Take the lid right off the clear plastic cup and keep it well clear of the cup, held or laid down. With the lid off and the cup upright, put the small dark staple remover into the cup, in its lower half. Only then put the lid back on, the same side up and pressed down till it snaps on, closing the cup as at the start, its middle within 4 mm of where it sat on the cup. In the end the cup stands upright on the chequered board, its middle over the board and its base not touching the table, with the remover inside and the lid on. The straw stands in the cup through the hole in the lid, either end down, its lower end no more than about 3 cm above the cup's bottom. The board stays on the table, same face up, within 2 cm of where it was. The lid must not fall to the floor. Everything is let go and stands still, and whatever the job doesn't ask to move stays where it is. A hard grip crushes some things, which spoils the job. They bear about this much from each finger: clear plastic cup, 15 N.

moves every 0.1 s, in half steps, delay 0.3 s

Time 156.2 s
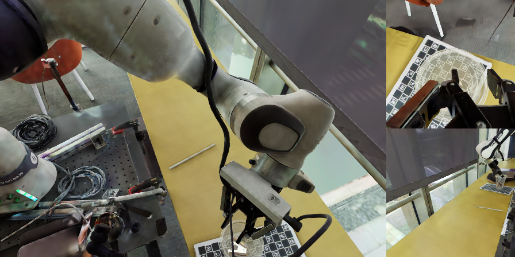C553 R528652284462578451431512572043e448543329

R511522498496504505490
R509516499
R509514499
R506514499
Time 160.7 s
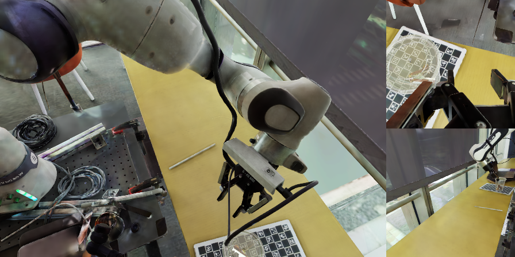C553 R527655302454576454436507576051e451548335

R468502562498508504495
R468504567499510506500
R465508576499510506500
R472502557497508507500
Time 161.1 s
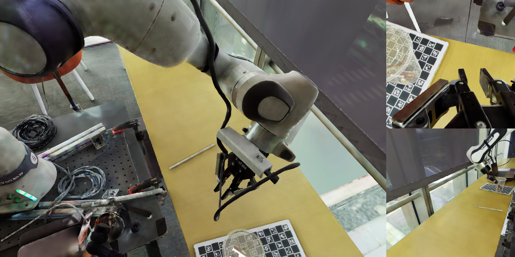C553 R523658313453576456437506578025e451548338

R471504560497508507500
R472506565497508507500
R471510574497510507500
R477504559496508505500
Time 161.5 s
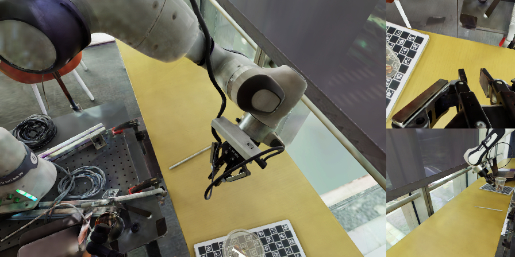C553 R520662324450576458439504579025e451549341

R477506561496508505500
R477506566497508507500
R476508576497510507500
R484502557496508505500
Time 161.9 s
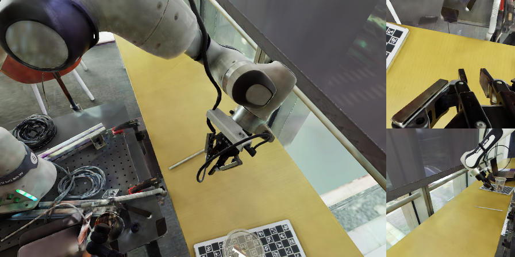C553 R516666334448575459440503580025e451551344

R484504562496508505500
R484506566497508507500
R482510577497510507500
R487504560497508507500
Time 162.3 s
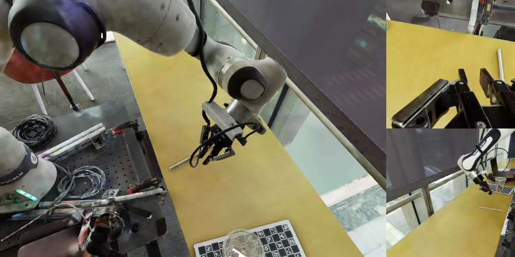C553 R513670345446574460442502581025e451553348

R489512551496508505500
R491518543496508505500
R494520539496508505500
R495520534496506505500
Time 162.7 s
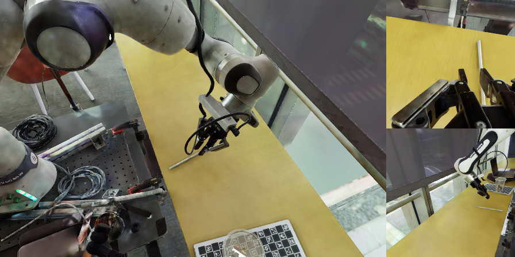C553 R509673355444574462444500583025e452556351

R499518524496506505500
R502514515498504504500
R504508507498504504500
R507504503497504502500
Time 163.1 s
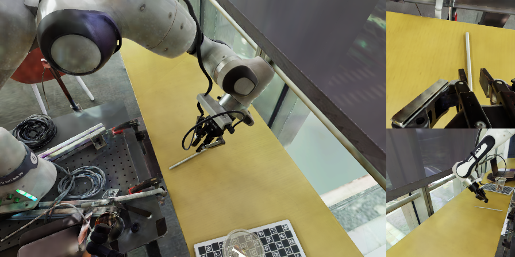C553 R508679361443573463445500584025e453560353

R507504503
R507504503
R506504506
R508502505
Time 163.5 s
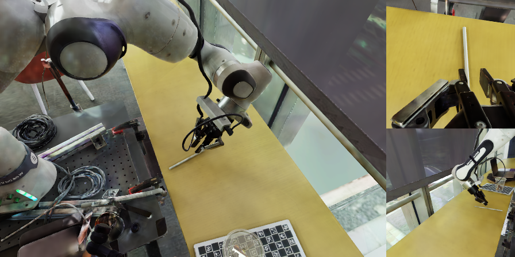C553 R507683362442572463445499584025e454563354

R508498505
R508492505
R509490504
R509488504
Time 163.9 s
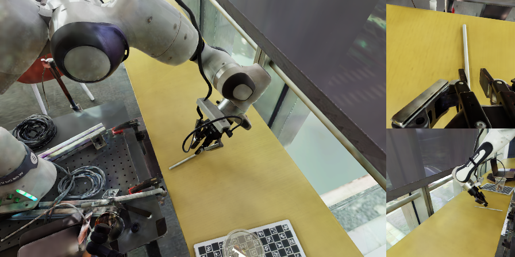C553 R507685362441572463446499584025e455565354

R508488505
R507488503
R501490502
R497494499
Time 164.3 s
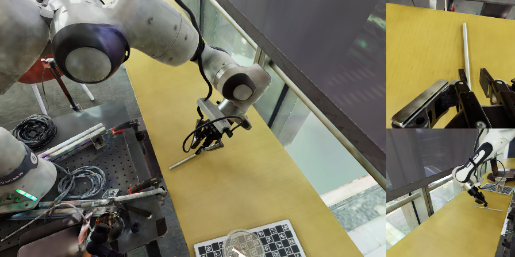C553 R507685362442572463446500584025e455566354

R497496499
hold
hold
hold
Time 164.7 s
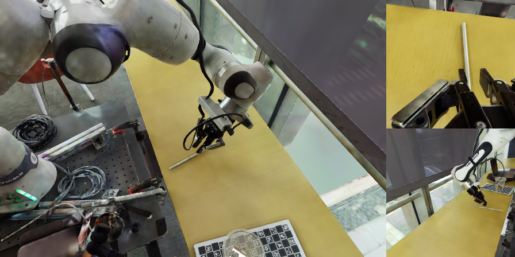C553 R508684363442572463447500585025e455566354

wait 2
R500512500
R500522500
R502532499
R502538499
R504538500
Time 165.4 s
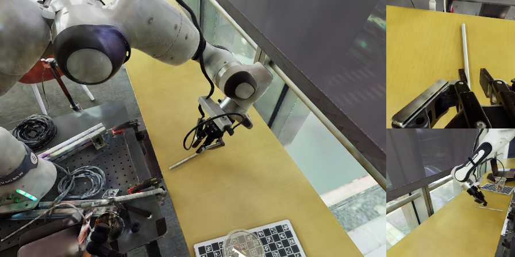C553 R508684363441572463447500585025e455567354

R507534500
R509530504
R511526503
R511520503
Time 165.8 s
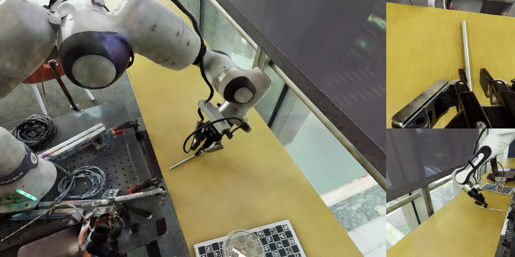C553 R507688362440570462447500585025e456570355

R511516503
R509512504
R509510504
R509508504
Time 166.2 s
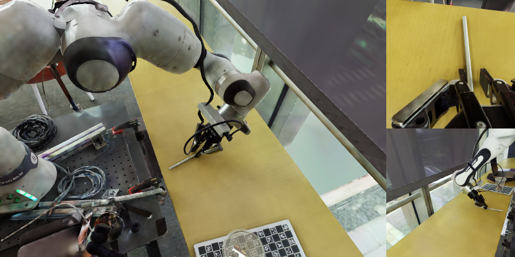C553 R507691362439570462447500585025e457572355

R508508502
R506508501502500496475
R506508501503500498475
R503508501503500498478
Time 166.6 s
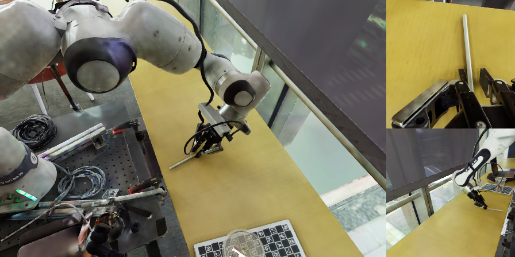C553 R507691362440570462447500585025e457572355

R500508500502500499488
R499508498
R499508498
R499508498
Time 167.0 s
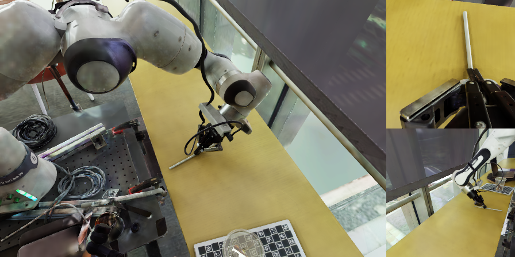C553 R508691363441571463447500585004e457572354

R499506498
R499508498
R499508498
R499508498
R499484498499504494496
R499462498495510489497
R501434490490518480496
R500406481487524475496
R498388463485530472496
R496378448481534469496
R493378439480536468496
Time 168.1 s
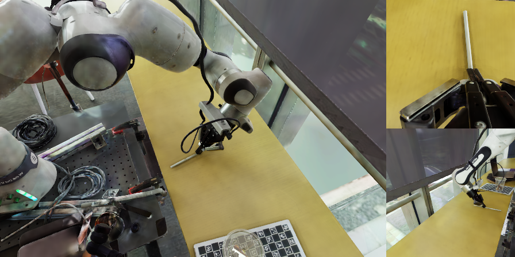C553 R510689363443575465452505588005e456568354

R491384435480536468496
R489388436480536468496
R488392439479536466496
R488392439479536466496
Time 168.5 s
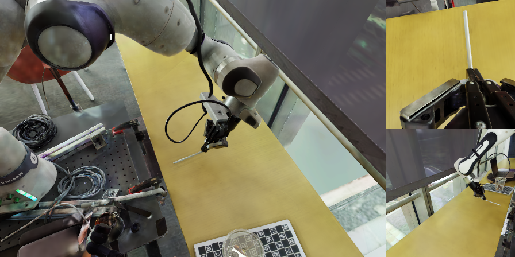C553 R515676357451581468470519593005e451554351

R489394441479534466496
R492394437477534467496
R492394434476532465496
R493398431476532465496
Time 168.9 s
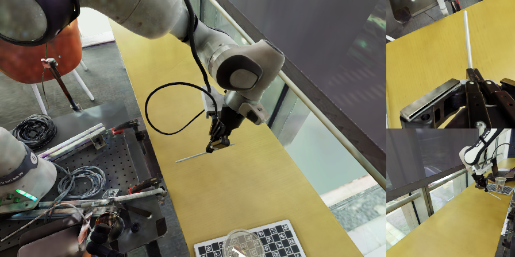C553 R518663349460586470493530595005e444542348

R495402430476532465496
R495406430476532465496
R496410429476534465496
R498416428477534467496
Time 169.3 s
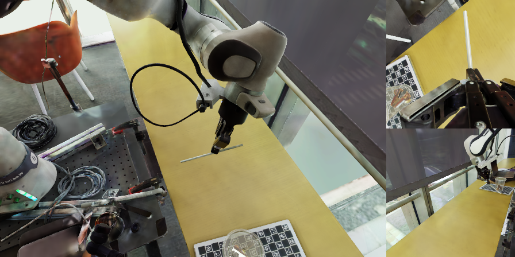C553 R521650340470590468517538591005e436532345

R500420427477534467496
R503426425477532467496
R504432422477532467496
R505438421477534467496
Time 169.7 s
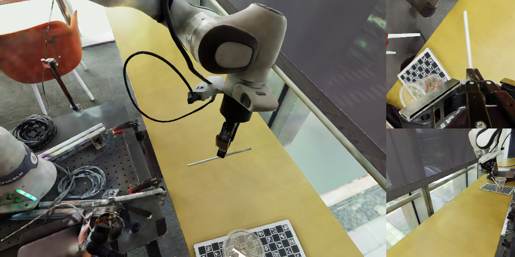C553 R525639331480591464541541581005e429526342

R508444418477534467496
R510454414478534464496
R513462410478534464496
R513470407477532467496
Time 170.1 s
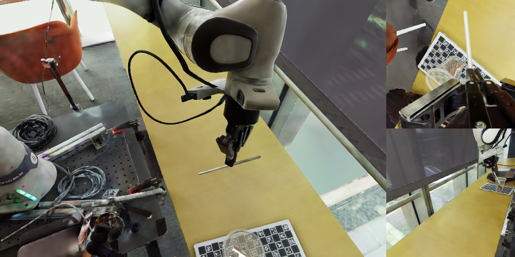C553 R529631320489590458563539568005e425523339

R514476404478532469496
R507482432484522477496
R511486430484524477496
R516488424480526475496
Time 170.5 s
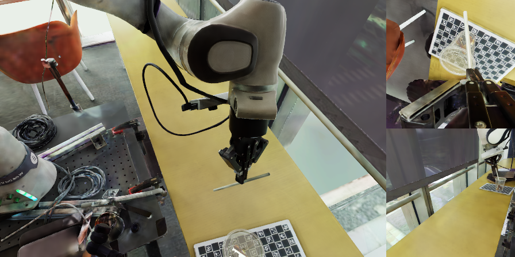C553 R533627307497587451580531551005e424522338

R514490435483520480496
R515496432482518483496
R513500438484516486496
R513500438484516486496
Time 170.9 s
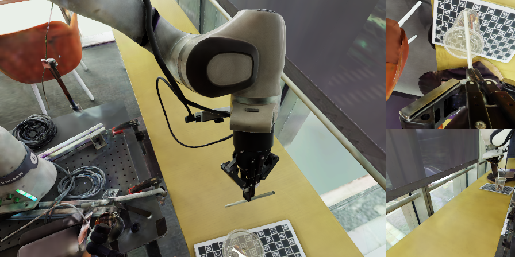C553 R536626297502584446590522537005e424522337

R513498445486512490496
R513498452488508491496
R511496458488506496496
R511494460489504497496
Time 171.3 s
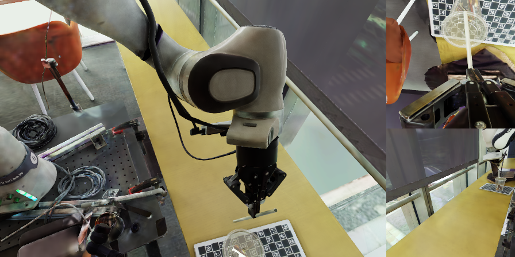C553 R537628289503582442595516528005e427523337

R510494463489502497496
R511492465489502497496
R509492466489502497496
R511492468490502499496
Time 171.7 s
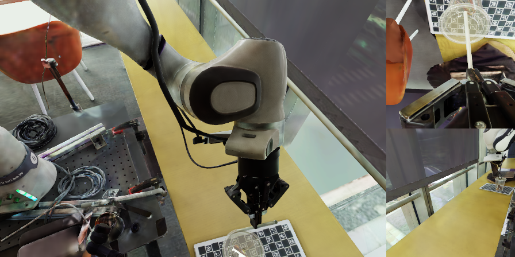C553 R538630285504580441596513523004e429525337

R510490470490502499496
R508488474490500499496
R508484479491500501496
R506482482491498501496
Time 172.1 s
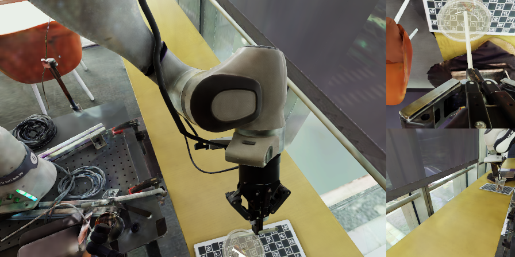C553 R539632282504580440597511522004e430526337

R506482482491498501496
R504482483492498503496
R503486486494500501496
R502490492
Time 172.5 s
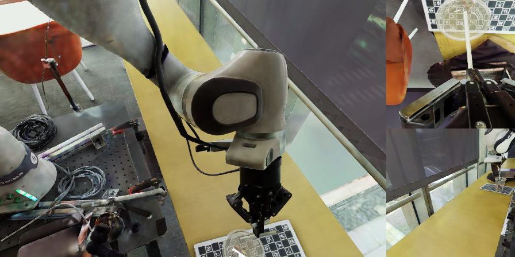C553 R539632281505579439597510521005e430526337

R500494496
R497496499
R496498500
R494498501
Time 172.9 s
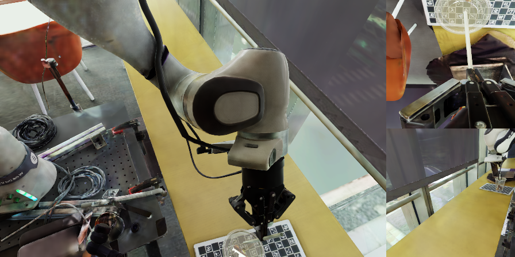C553 R540631279506578438597510522004e431526337

R495498503
hold
hold
hold
